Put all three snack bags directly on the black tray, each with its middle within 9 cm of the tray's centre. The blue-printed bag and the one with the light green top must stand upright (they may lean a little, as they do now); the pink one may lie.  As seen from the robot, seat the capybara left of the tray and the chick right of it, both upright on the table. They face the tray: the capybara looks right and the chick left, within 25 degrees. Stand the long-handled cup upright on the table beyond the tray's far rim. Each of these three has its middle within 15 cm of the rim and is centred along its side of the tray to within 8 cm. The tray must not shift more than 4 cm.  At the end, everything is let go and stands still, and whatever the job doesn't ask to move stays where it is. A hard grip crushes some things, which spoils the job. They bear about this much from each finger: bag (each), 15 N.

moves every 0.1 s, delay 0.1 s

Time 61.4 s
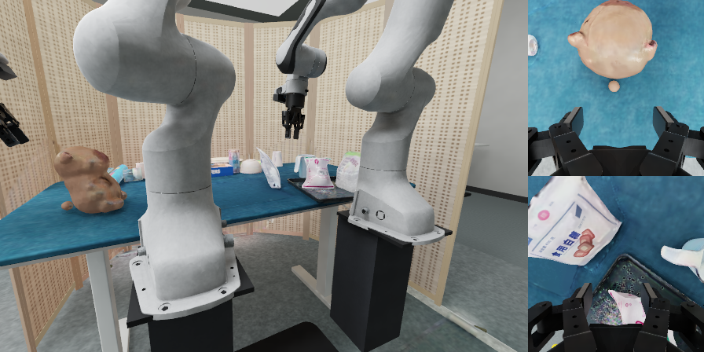C513 R529511490496600496568505573050e581393400 L354510396536591522552500414070e437399361

R476499496508514491500
R475500496508514491500
R475501497508515490500
R475500497507515490500
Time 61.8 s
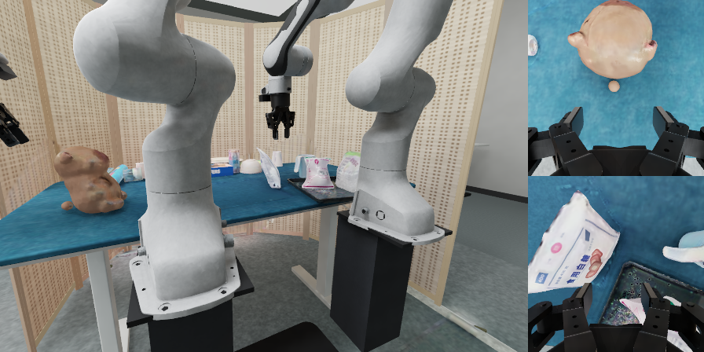C513 R518511488509599507582488557050e577393401 L354510396536591522552500414070e437399361

R475500497506514489500
R475499497505514489500
R475499497505515489500
R475499497505515489500
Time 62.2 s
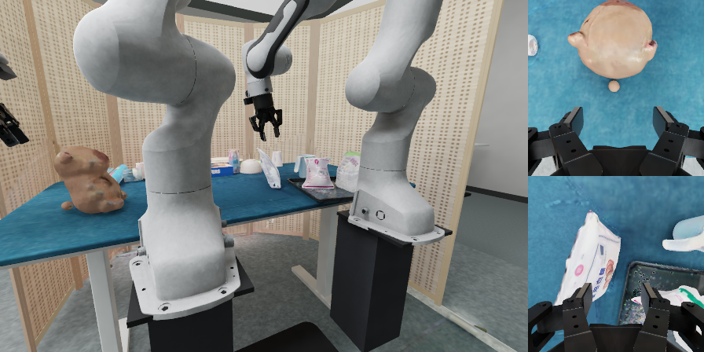C513 R508511486526596511589471537050e569394408 L354510396536591522552500414070e437399361

R476499496504513490500
R479499496502511491500
R485499498501509493500
R492498500501505496500
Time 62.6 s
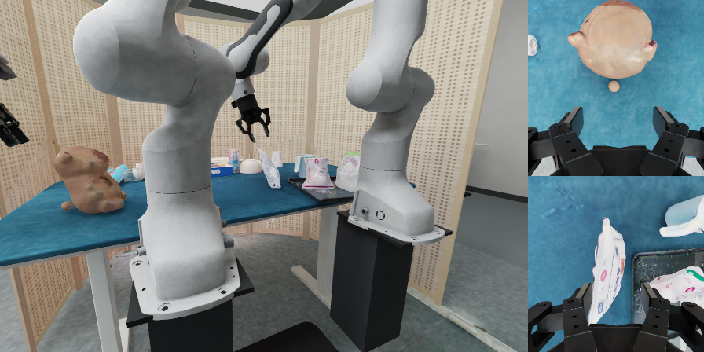C513 R499511484540591509589459521050e562397416 L354510396536591522552500414070e437399361

R492499499501504497500
R493499498501505496500
R491499499501505496500
R491499500501504496500
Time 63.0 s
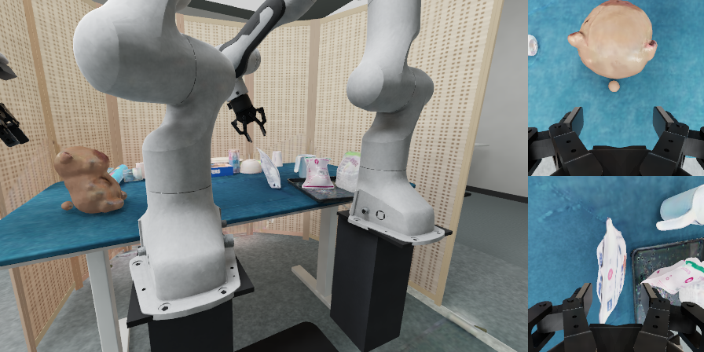C513 R496511484545589508588454514050e558399421 L354510396536591522552500414070e437399361

R494498499500504497500
R492499498500504497500
R493500498500504497500
R496500499500502498500
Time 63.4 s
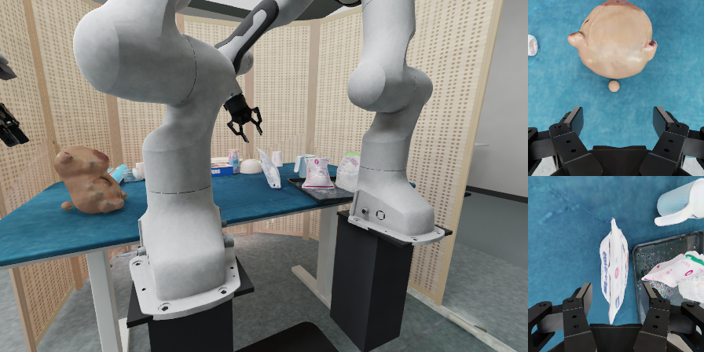C513 R494511483549587505586451510050e555401424 L354510396536591522552500414070e437399361

R498499500
hold
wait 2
R508512501
R515525501
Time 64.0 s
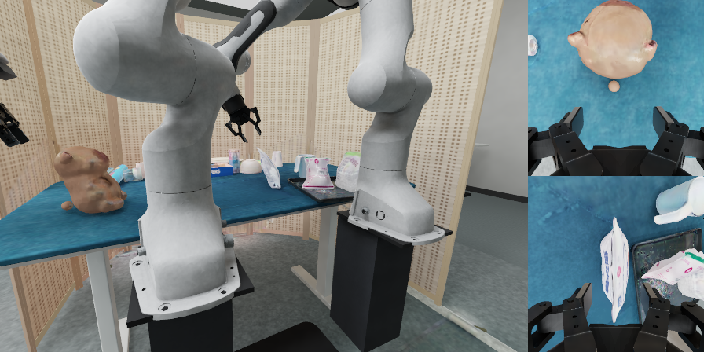C513 R494512483550587505586450509050e554402426 L354510396536591522552500414070e437399361

R517530502
R515529503
R514527503
R514527502
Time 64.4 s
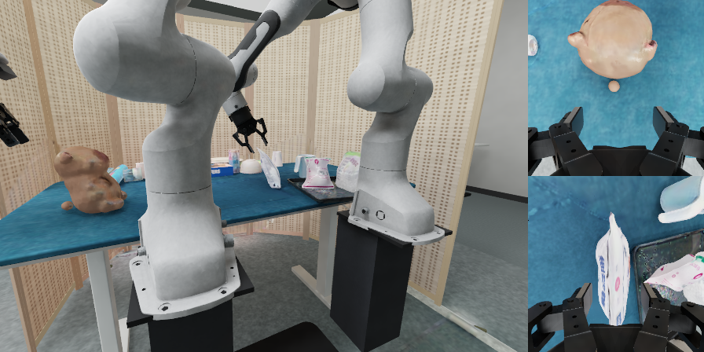C513 R501524484550587505586450509050e554402427 L354510396536591522552500414070e437399361

R507516501501500500488
R500503501501500500488
R498498500500500500473
R500499500500500500482
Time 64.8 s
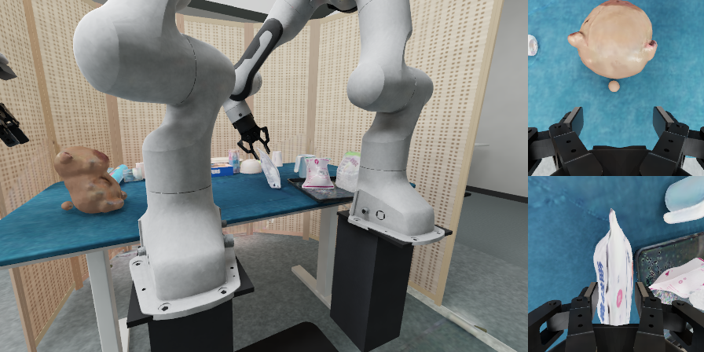C513 R503528484550587506586450509036e554403429 L354510396536591522552500414070e437399361

R500500500500500500484
R500500500500500500494
R505489496
R510479493
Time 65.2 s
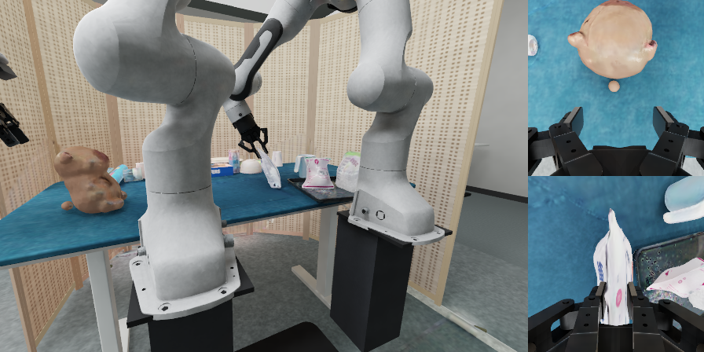C513 R503527484550587506586450509020e555402426 L354510396536591522552500414070e437399361

R514471491
R514472491
R508487495
R502497498
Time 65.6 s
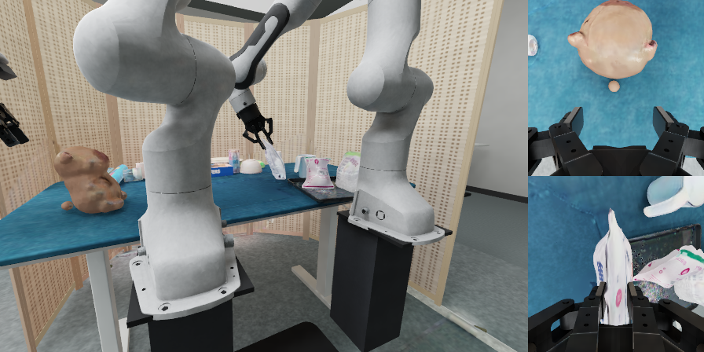C513 R508517481550587506586450509020e560398420 L354510396536591522552500414070e437399361

R499502501
hold
R499498501
R499498500
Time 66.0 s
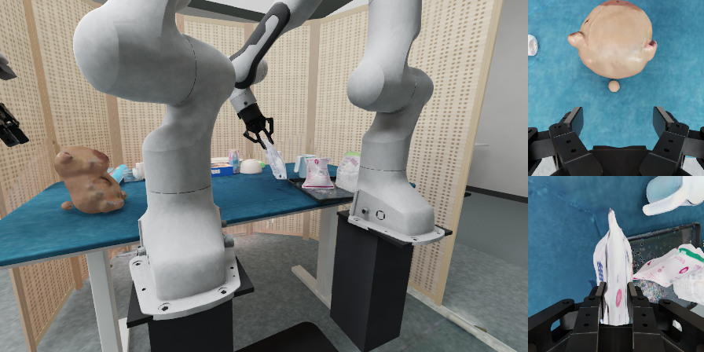C513 R508518481550587506586450509020e560398420 L354510396536591522552500414070e437399361

hold
hold
hold
hold
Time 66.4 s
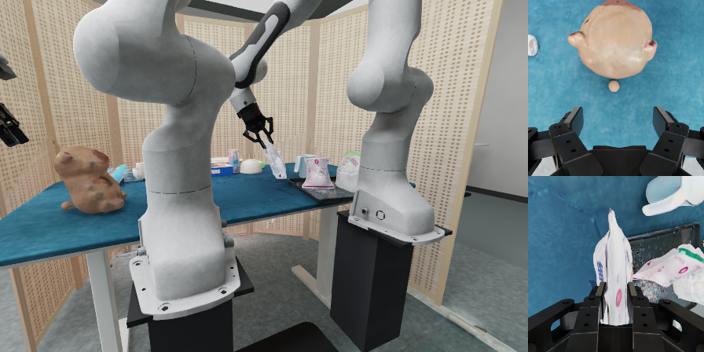C513 R508518481550587506586450509020e560398419 L354510396536591522552500414070e437399361

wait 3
R506496494500508500500
R512492488500516500500
R516490485499519500500
R515491485499519501500
R515493485499519501500
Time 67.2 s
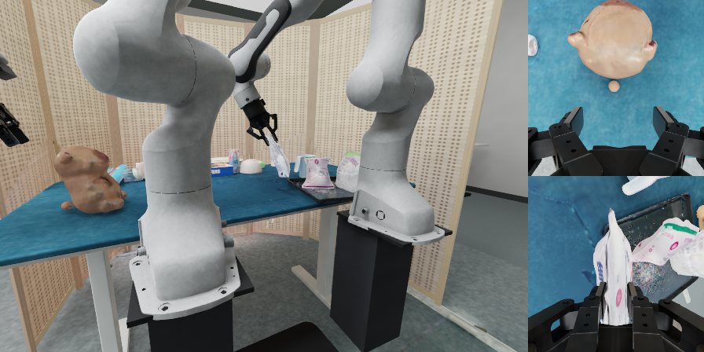C513 R514514475550586493585450486020e563397416 L354510396536591522552500414070e437399361

R515493485500518501500
R516493485500518500500
R517494484499518500500
R518495486499519501500
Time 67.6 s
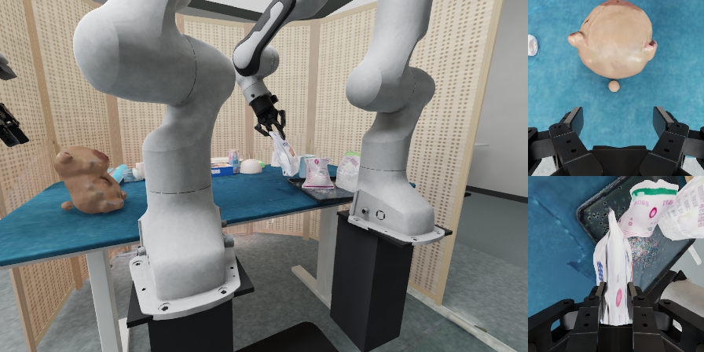C513 R520511469546586479578450464020e567395411 L354510396536591522552500414070e437399361

R519496488500519501500
R522499489500518501500
R523501490500518500500
R525504493500519501500
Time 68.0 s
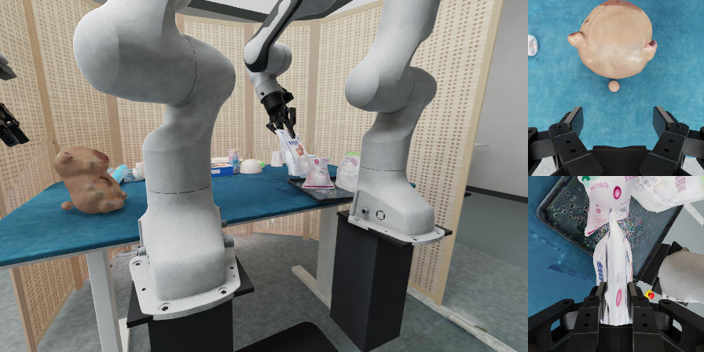C513 R530510465538586468565450443020e572394406 L354510396536591522552500414070e437399361

R524505495500518501500
R525506496500518501500
R525506497500518501500
R525506498500519501500
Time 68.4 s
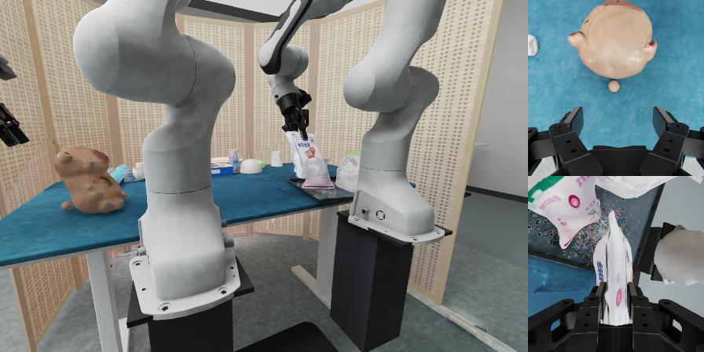C513 R541512463528586458547450427020e576393402 L354510396536591522552500414070e437399361

R525507498500519501500
R525507497500518501500
R525508498500518501500
R526508498500519501500
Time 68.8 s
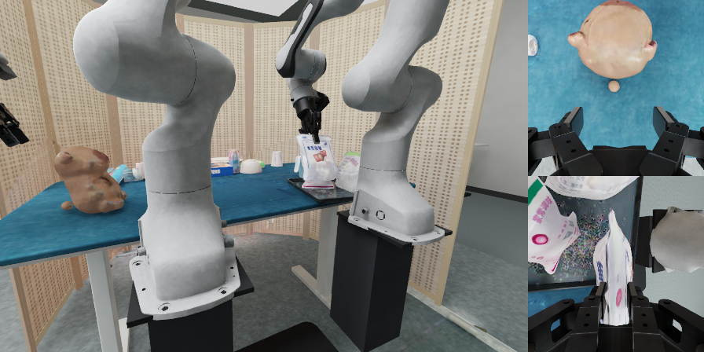C513 R552514462515586452525450417020e579393399 L354510396536591522552500414070e437399361

R525509498500519501500
R525510498501518501500
R522510498501517501500
R513507499501511501500e498500496
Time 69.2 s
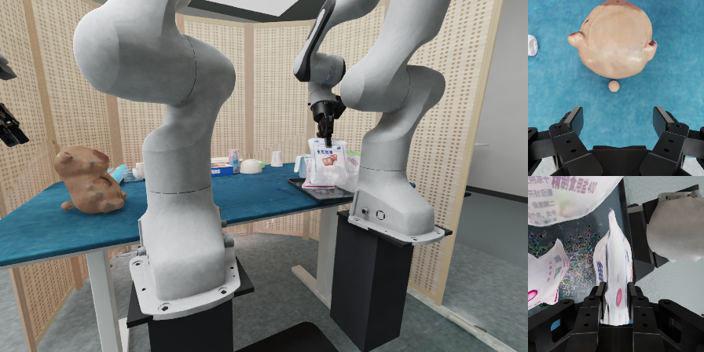C513 R563518461501587450502450413020e580393397 L354510396536591522552500414070e437399361

R509508499500506501500e496500501
R506509500500504500500
R508511499500505500500
R505511500
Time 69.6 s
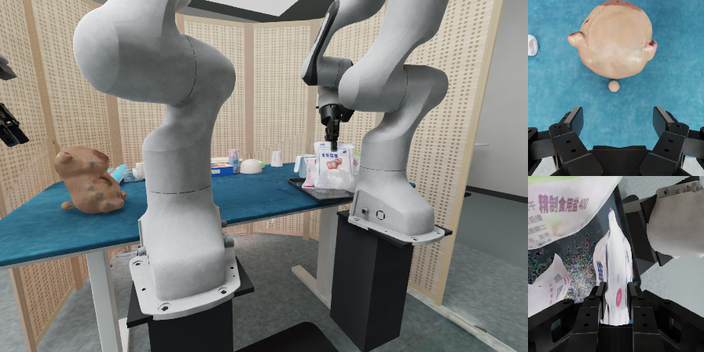C513 R567522461497587450495450414020e580393398 L354510396536591522552500414070e437399361

R501509501
R499509501
R499509501
R499509500
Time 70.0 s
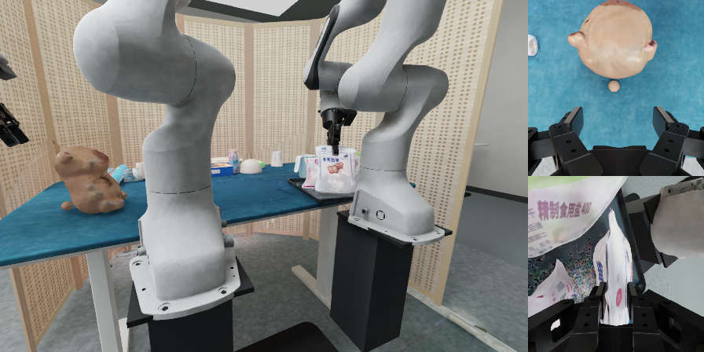C513 R567525461497587450494450414020e580393400 L354510396536591522552500414070e437399361

R499508501
R499507501
R499504501
hold
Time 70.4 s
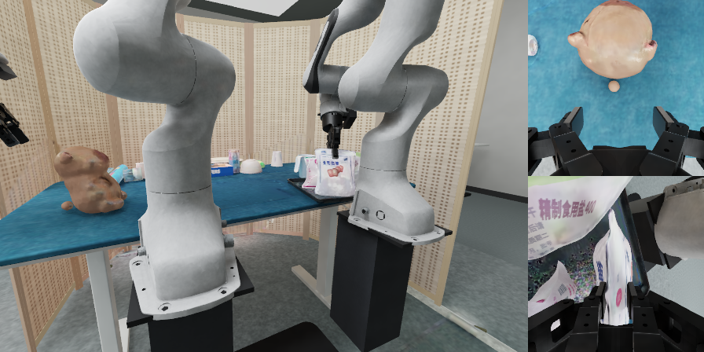C513 R567527461497587450494450414020e580393402 L354510396536591522552500414070e437399361

hold
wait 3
R499501500500500501524
R499500500500500500524
R500499501500500500522
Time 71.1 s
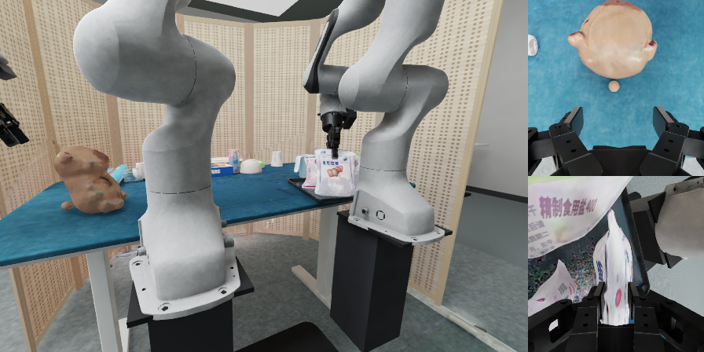C513 R567527461496587450495450414033e580393402 L354510396536591522552500414070e437399361

R501497502500500500512
R502482510
R502467518
R503457522500499499525
